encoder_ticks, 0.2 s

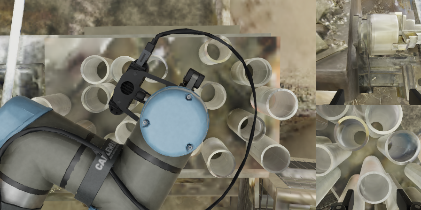R joints -119 -140 -40 -91 89 -90, 641 -803 186, 0 0 -100, 87 -50 0, 62. L joints -45 -54 -109 -86 72 41, 375 343 441, 48 -1 -88, -1 -100 0, 88. Camera 699 -793 1008, -7 2 -100, -1 -100 -2
689,451,1590,1018,3056,1027,62,1533,1431,802,1073,2864,2518,88

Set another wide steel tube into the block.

689,451,1563,1044,3056,1027,62,1533,1431,802,1073,2864,2518,88
